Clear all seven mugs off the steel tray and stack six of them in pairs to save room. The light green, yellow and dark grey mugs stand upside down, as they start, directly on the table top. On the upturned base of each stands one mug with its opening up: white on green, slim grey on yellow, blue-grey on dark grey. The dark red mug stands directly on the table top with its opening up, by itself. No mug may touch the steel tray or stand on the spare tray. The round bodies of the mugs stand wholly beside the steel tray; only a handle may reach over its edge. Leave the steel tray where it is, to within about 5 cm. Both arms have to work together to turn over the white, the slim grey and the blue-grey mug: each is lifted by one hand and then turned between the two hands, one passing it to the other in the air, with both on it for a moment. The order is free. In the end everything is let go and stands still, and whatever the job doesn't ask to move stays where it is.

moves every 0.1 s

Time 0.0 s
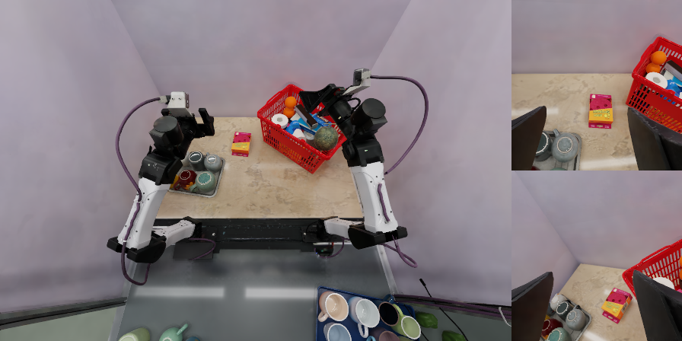C561 R546603380453482587577540550087 L452623372511509599599488490087

L497515500494503502500
L493530499488506503500
L492535499486507503500
L489541499483508503500
L489542498482509503500
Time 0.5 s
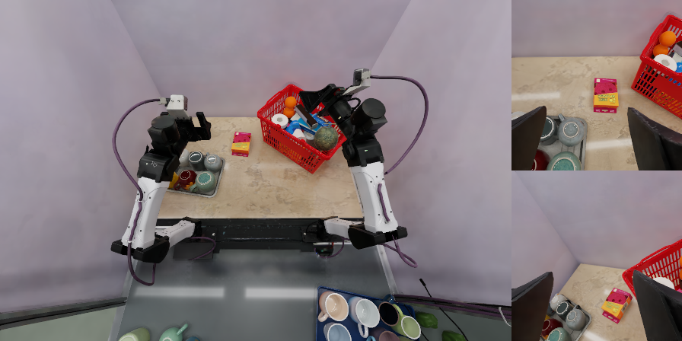C561 R546603380453482587577540550087 L447632373513522597599488490087

L486544499481509504500
L483546500481508504500
L481546499481508504500
L478544498481508504500
L483534498485507503500
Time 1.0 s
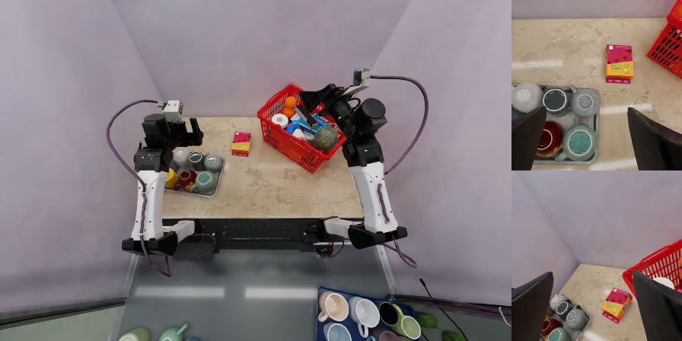C561 R546603380453482587577540550087 L436648373514544588599489490087

L482532497486507504500
L480529497487507504500
L473531497486506505500
L479524498489505504500
L479523498489506504500
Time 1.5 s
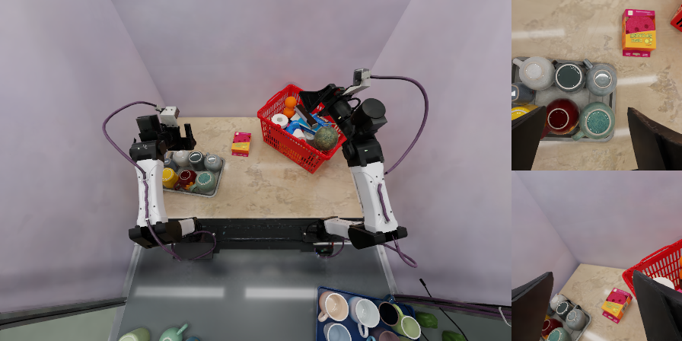C561 R546603380453482587577540550087 L426661373514561578599491490087

L477520497489506505500
L472520498489505505500
L470522498488504506500
L472522497488505506500
L471523497488505506500
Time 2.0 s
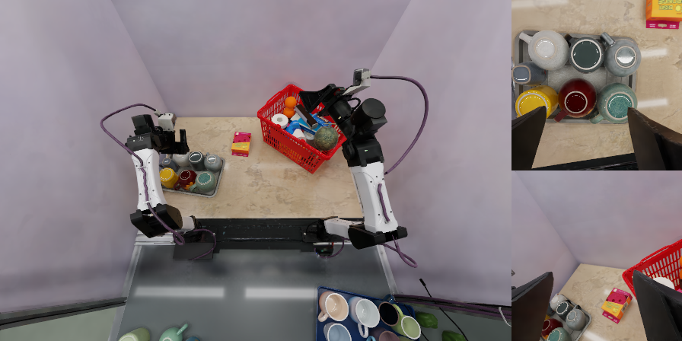C561 R546603380453482587577540550087 L415673372511575565599494490087

L479513498492505504500
L477515497491504505500
L475516495490503506500
L469520495488502507500
L472517495489501506500
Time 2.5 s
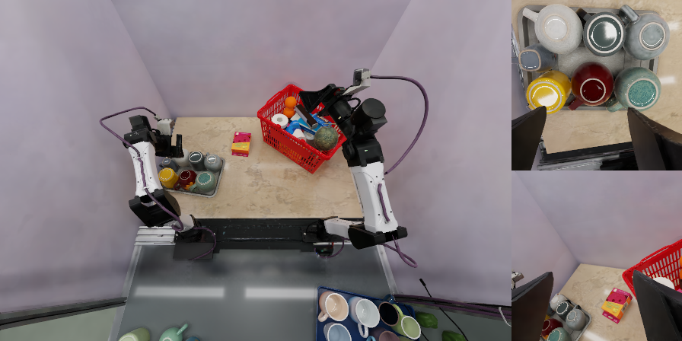C561 R546603380453482587577540550087 L407682371510584554599496488087

L471520495488501506500
L471520494488501506500
L467524494487501506500
L472519494489501505500
L472520494488502505500
